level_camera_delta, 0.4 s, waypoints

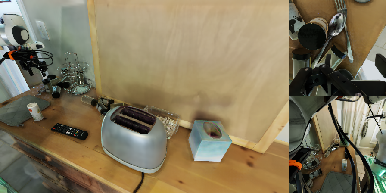R -671 444 833, -3 100 7, -100 -3 1, 74. Camera 548, 3 57 82, 100 -5 0

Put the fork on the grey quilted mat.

R507507502500494497499
